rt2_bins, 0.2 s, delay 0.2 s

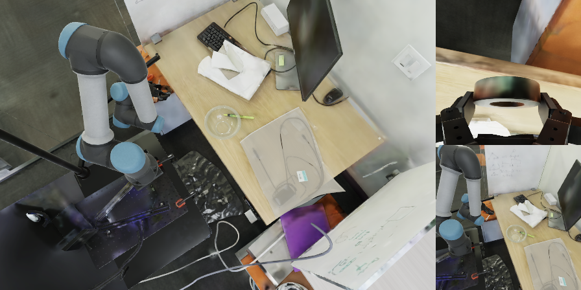R 303 279 75, 64 7 -76, -16 99 -5, 60. Camera 104 -432 1309, 19 24 -95, 79 -61 0

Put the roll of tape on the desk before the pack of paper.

0 174 91 121 129 110 84 194
